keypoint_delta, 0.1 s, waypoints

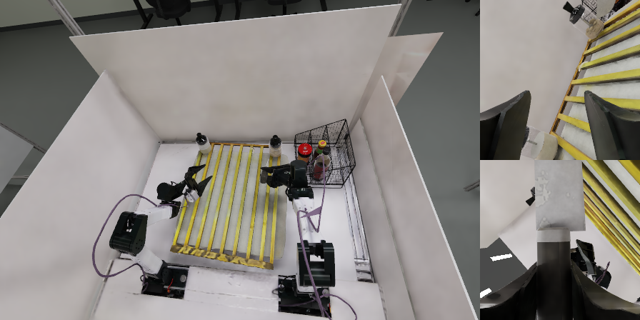R -14 831 443, -59 47 66, -11 76 -64, 31. L -282 849 469, 92 -14 36, 32 81 -50, 60. Camera 1064, -12 84 52, 99 14 0

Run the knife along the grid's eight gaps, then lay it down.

R508519505509531487513482527 L446525510493518520484520535
